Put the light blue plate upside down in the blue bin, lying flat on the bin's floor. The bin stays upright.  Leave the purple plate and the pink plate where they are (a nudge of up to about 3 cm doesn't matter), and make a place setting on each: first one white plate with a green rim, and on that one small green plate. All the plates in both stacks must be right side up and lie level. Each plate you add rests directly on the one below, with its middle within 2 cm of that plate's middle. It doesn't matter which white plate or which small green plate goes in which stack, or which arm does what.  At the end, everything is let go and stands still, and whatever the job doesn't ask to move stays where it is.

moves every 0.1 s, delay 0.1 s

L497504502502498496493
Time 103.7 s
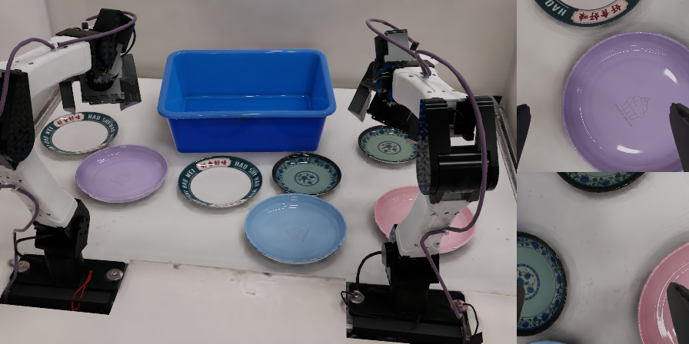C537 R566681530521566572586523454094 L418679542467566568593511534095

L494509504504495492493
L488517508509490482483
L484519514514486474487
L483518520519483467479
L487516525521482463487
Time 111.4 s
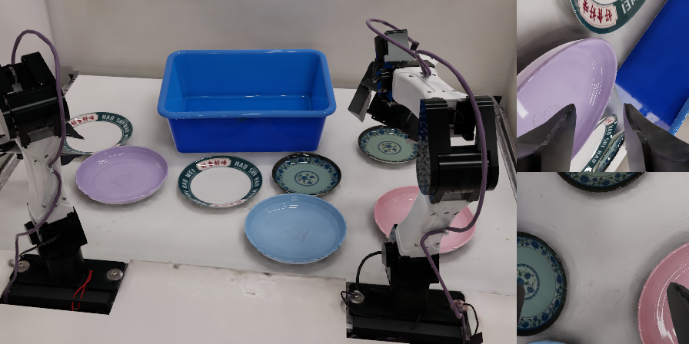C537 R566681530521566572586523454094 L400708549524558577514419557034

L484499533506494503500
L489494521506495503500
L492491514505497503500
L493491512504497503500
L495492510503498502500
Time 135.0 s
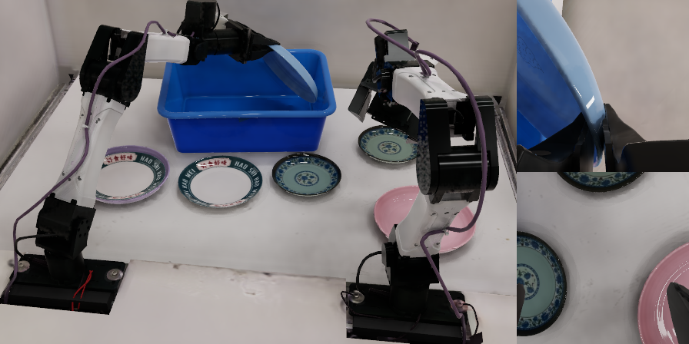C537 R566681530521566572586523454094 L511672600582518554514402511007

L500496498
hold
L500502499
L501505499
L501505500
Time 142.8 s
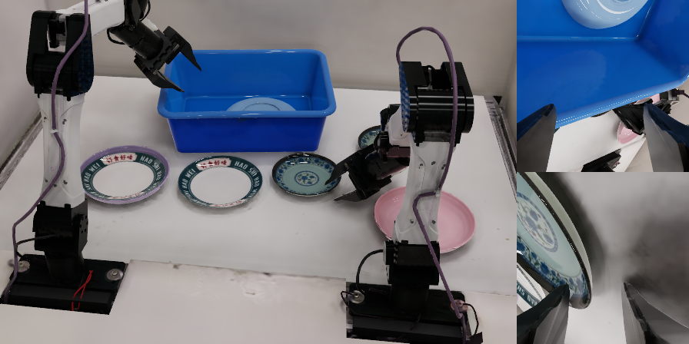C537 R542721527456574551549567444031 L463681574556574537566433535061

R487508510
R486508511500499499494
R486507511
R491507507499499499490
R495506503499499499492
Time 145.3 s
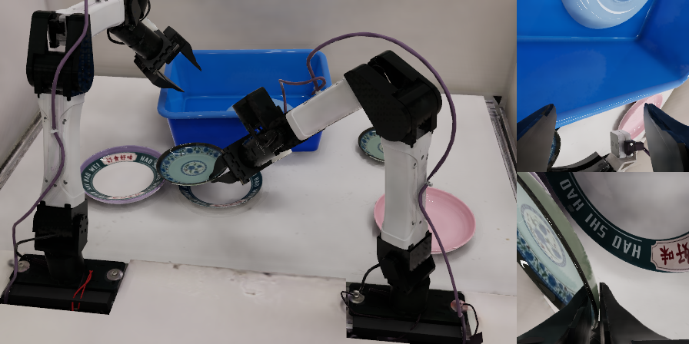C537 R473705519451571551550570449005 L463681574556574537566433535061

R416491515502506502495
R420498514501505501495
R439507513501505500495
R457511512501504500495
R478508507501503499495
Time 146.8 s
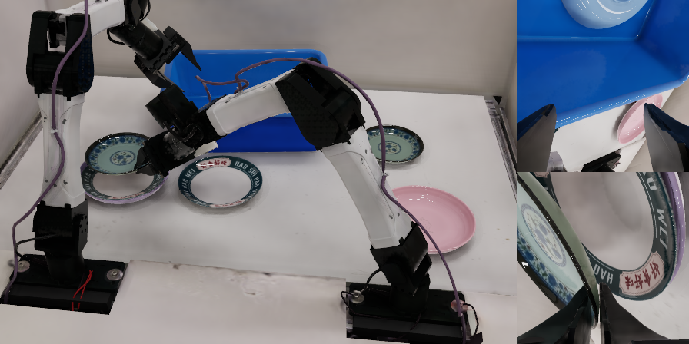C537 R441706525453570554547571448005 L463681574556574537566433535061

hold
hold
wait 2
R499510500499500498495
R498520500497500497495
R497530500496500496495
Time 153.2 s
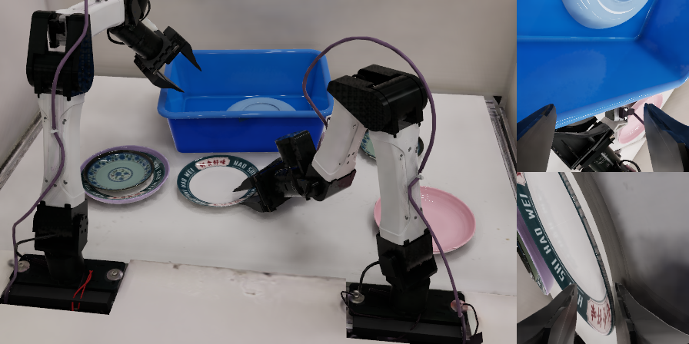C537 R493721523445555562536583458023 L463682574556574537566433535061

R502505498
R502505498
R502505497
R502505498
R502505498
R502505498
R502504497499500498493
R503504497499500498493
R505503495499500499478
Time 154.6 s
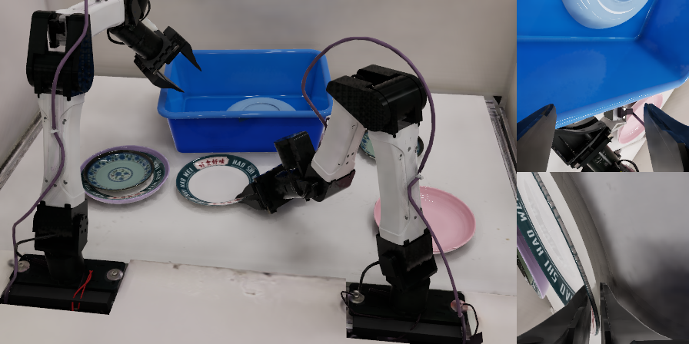C537 R493722522446558562537582456005 L463682574556574537566433535061

R513465485506500505495
R519463490505500505495
R537458496506500505496
R552452500507499506496
R568453498508499506496
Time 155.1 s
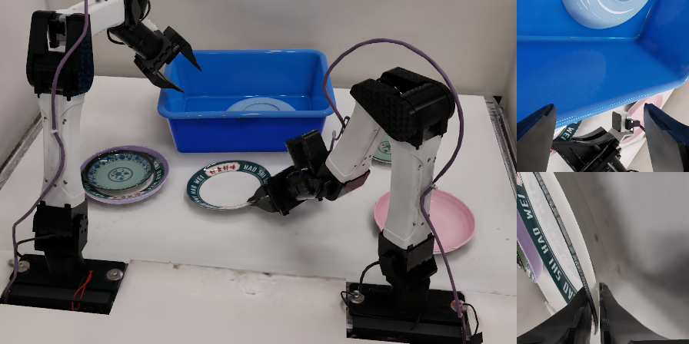C537 R505716516450561562538579453005 L463682574556574537566433535061

R571458492508496506496
R569469479506492504496
R567476470504490503496
R562481463503488502496
R558483459503487502496
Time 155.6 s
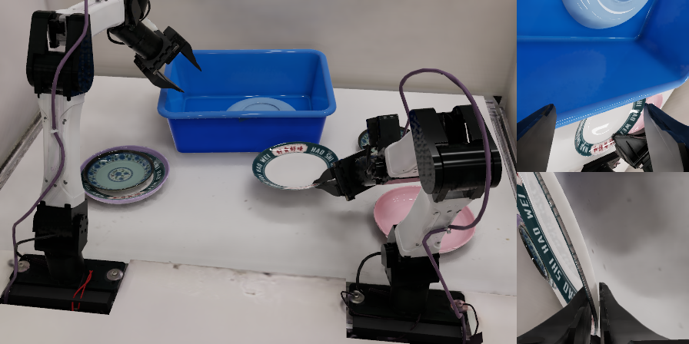C537 R543708513458561567533579448005 L463682574556574537566433535061

R552485456503490503496
R549480458505493503496
R545472464510496502496
R543468468513498501496
R542472470513500501496
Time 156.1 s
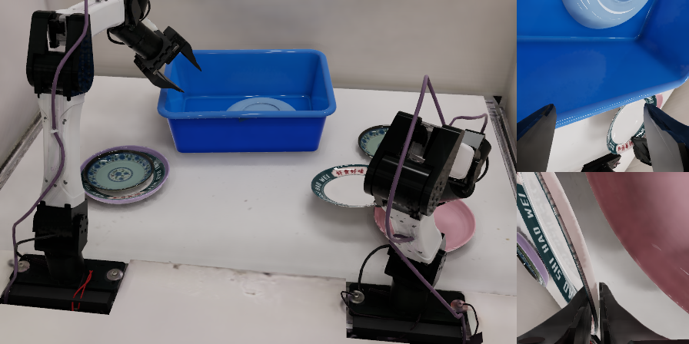C537 R566707499464567565528574439005 L463682574556574537566433535061

R542476470512502501496
R546481470513504500496
R551484471514505497496
R543488478514503495496
R534492485514501494496
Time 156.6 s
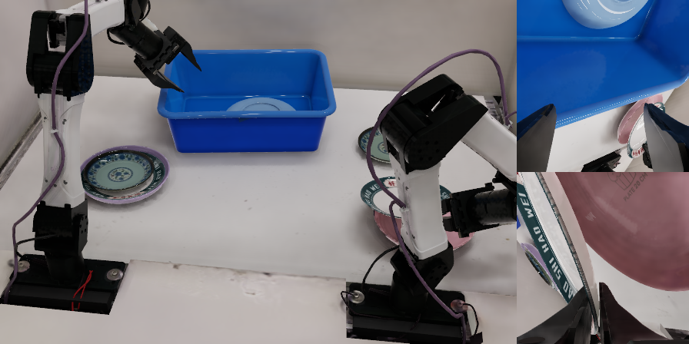C537 R588706485470566569515575435005 L463682574556574537566433535061

R518492495512498493496
R509491501510499494496
R507489505509500494496
R507488506508502495496
R507488506508503496496
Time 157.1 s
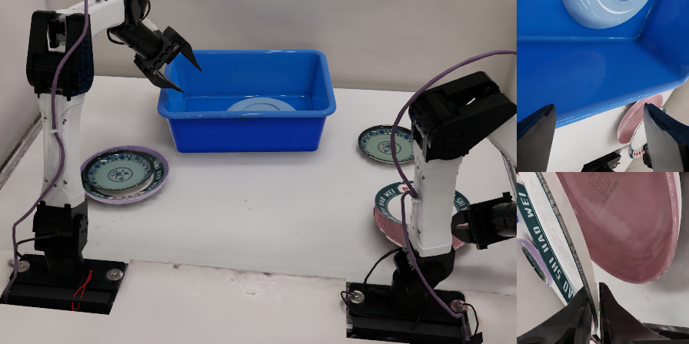C537 R590707482468564570520577439005 L463682574556574537566433535061

R508488507507503496496
R507489507507503496496
R506489507507503497496
R504491506506503498496
R502494505505502500496
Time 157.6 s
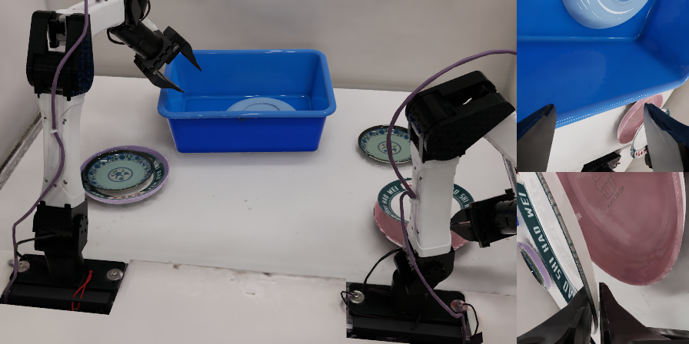C537 R591705483471562573521579442005 L463682574556574537566433535061

R501497504
R500499502
hold
hold
hold
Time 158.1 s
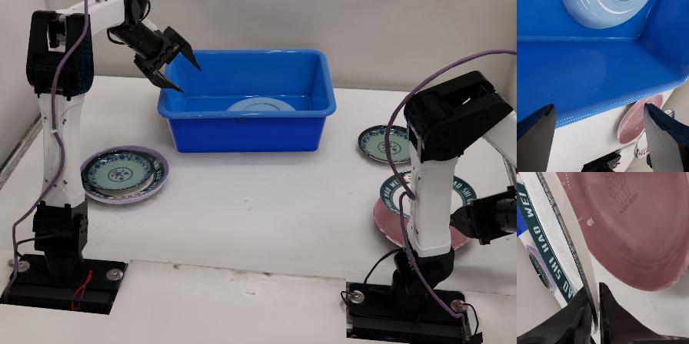C537 R592704484472559576521580444005 L463682574556574537566433535061

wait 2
R500511500
R501521501
R502531502
R500538502
R498535501
R497529502
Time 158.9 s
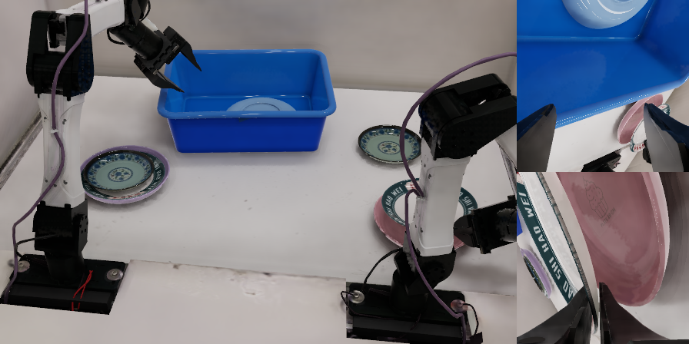C537 R593713484472559575521580444005 L463682574556574537566433535061

R497517503495500497514
R495508503490500496513
R496502496485500495515
R500500487481501494505
R503498475479502495506
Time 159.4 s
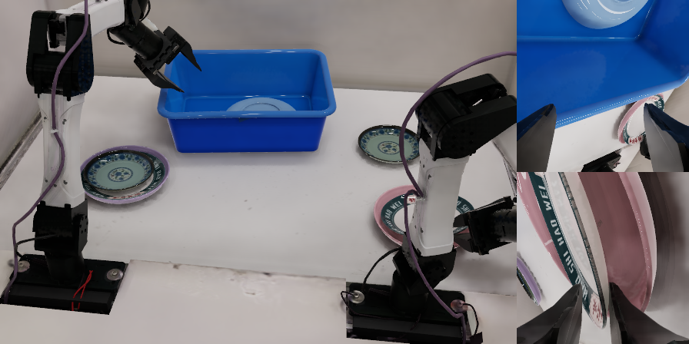C537 R594712485476564573526576441020 L463682574556574537566433535061

R505492469478501497500
R505488478483500498500
R502487488487499498500
R494489515493496500505
R491489538497494502505
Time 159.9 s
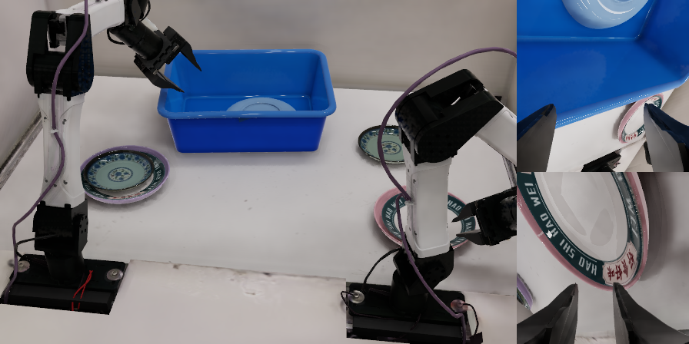C537 R595706482478572566527569433024 L463682574556574537566433535061

R493493563500492503508
R500496578505494503506
R506501588505499502506
R509503594505503501500
R509503597504505498500
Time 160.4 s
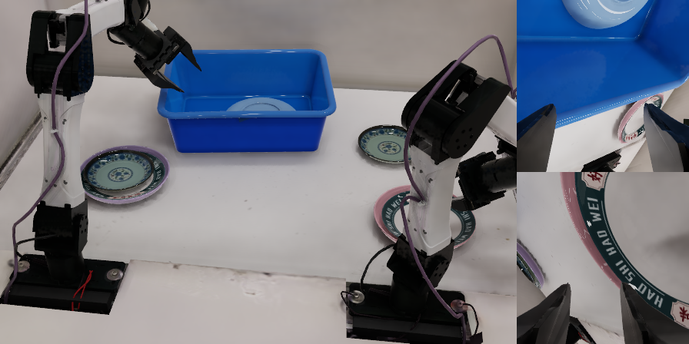C537 R588704508461569561532572439033 L463682574556574537566433535061

R510502600505507497500
R510506598505507496500
R509510595504508496500
R511514577503508494500
R512515561502508493500
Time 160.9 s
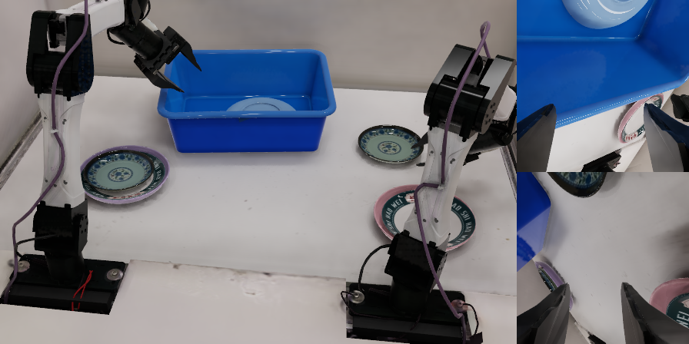C537 R585706541457565563530576442033 L463682574556574537566433535061

R514512538502508492500
R515508525502507492500
R514506516501506492500
R512505514501505492500
R512506513501505492500
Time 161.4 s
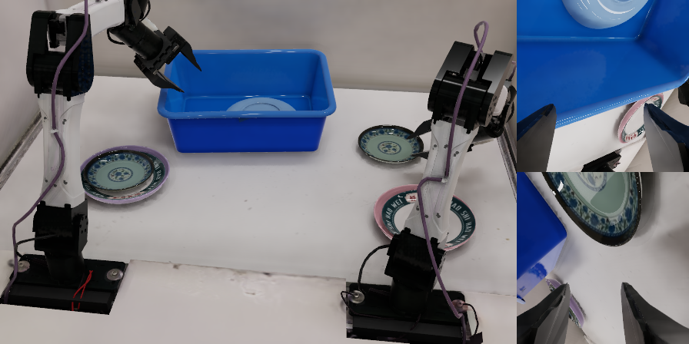C537 R586707548459565564528576441033 L463682574556574537566433535061

R511507512501505492500
R510507510501504493500
R508505508501503494500
R506503505501502496500
R503501502
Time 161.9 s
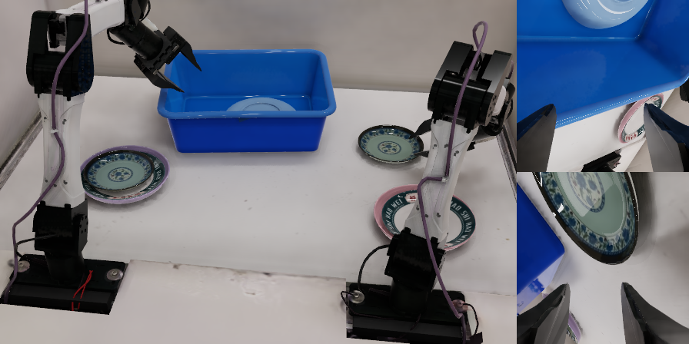C537 R589709551466567566530575441033 L463682574556574537566433535061

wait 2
R498500498
R498500498
R498500498
R498500498
R498500498
R498500498
R498500498
R498500498
R498512499
R498524500
R498535500
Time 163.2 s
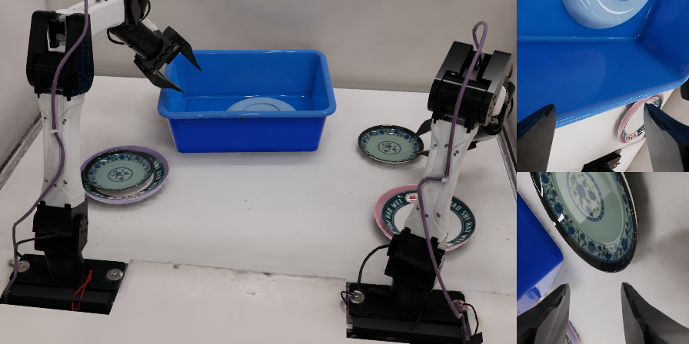C537 R590709552467566567531575441033 L463682574556574537566433535061

R498544499
R498537500
R499526503
R497513508
R495510510
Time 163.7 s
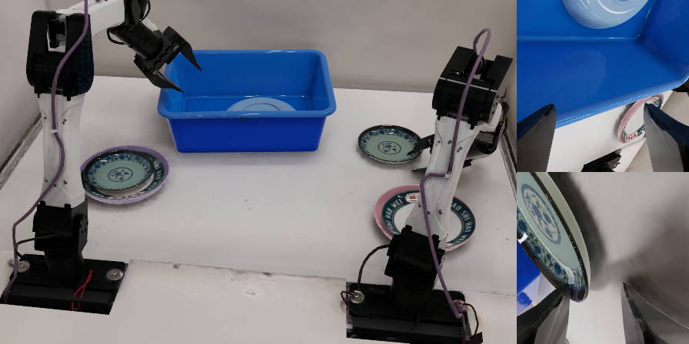C537 R589720552466566567530575441033 L463682574556574537566433535061

R492510511499500499493
R492511512498500499493
R494511513498501499491
R497509514
R501508509498502498490
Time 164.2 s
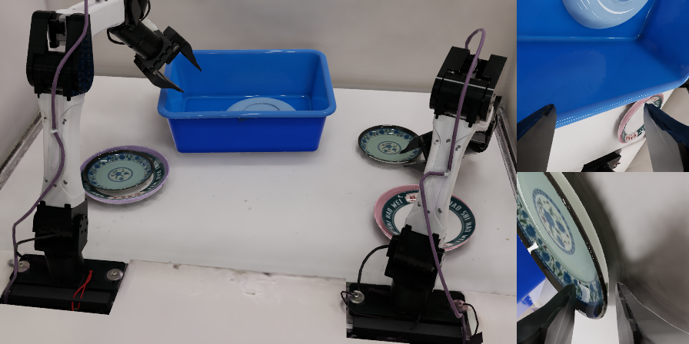C537 R584721556464565567530576442024 L463682574556574537566433535061

R504507506498502498493
R507505501498502498478
R509501498499502498483
R509498498499502498491
R509496497499502498495
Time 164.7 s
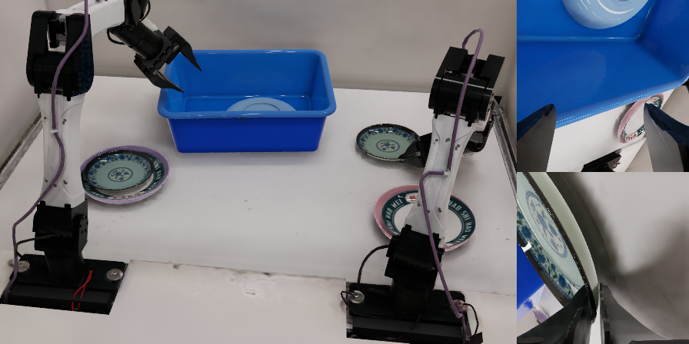C537 R584722556464566566530575442005 L463682574556574537566433535061

R508484497500501498495
R507471497502501499495
R510466489
R514462484
R519459466503501497495
R519460447502500498495
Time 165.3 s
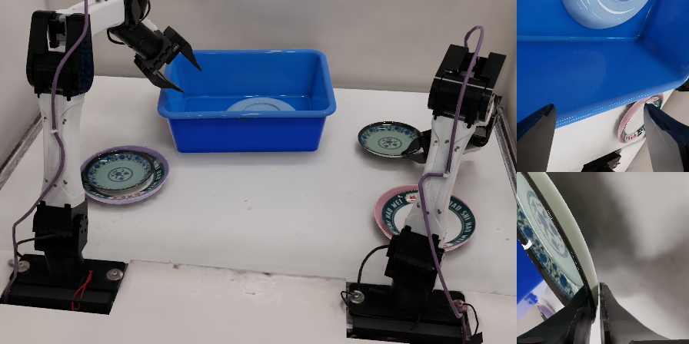C537 R587715553466567566529575440005 L463682574556574537566433535061

R515465428
R510471418
R504478414500496501495
R499482413500495502495
R494486412499494502495
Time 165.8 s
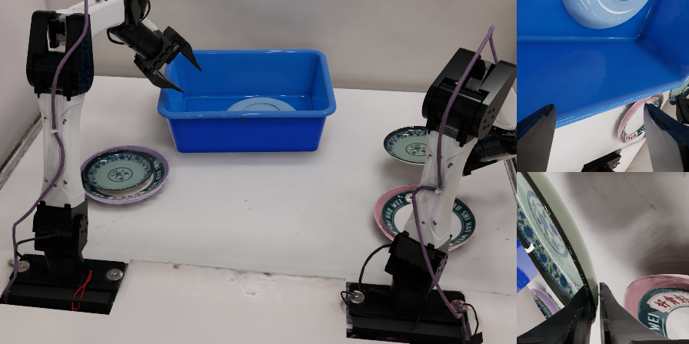C537 R595705525471569567529573438005 L463682574556574537566433535061

R491489411500494502495
R489494414500494503495
R486498418500493503495
R484502436501492504495
R483504452502492504495
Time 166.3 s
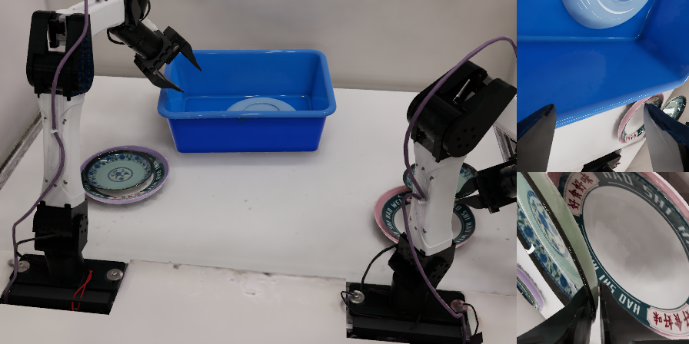C537 R599705494473572564530570435005 L463682574556574537566433535061

R482502473503493504495
R484500485502494504495
R485499493502496505495
R487499495501498505495
R489499495501500506495
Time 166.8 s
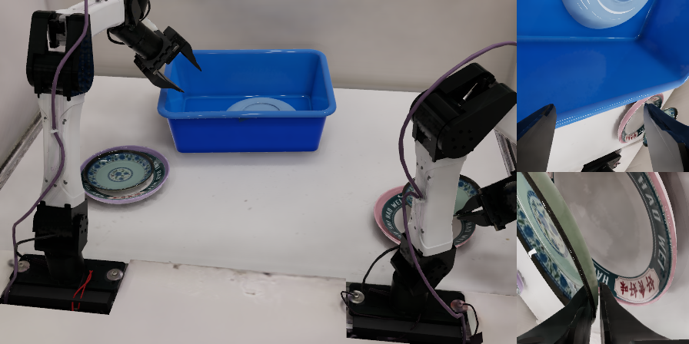C537 R598705489471571564536570439005 L463682574556574537566433535061

R489499496500500506495
R490498496500501506495
R493498499501501505495
R496498500501501503495
R499498501
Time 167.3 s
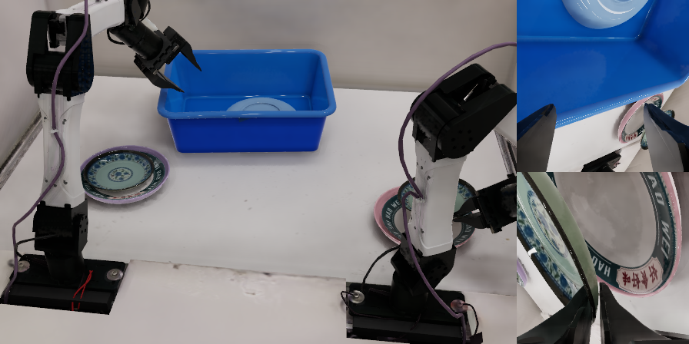C537 R595706487467570563533571438005 L463682574556574537566433535061

R500498502
R501498502
R501499502
hold
hold
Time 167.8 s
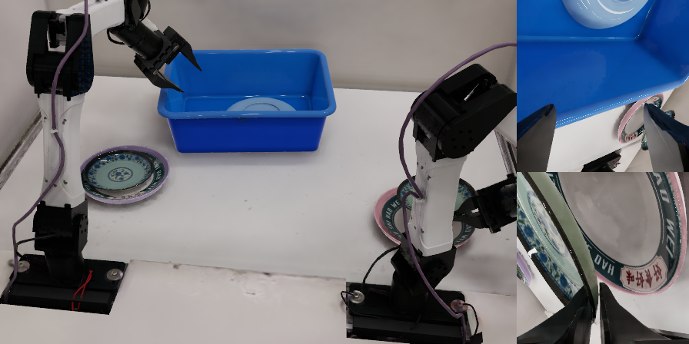C537 R595705488467569564532572439005 L463682574556574537566433535061

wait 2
R499509500500500501495
R497518500
R496526499501500502495
R498530500
R503526501
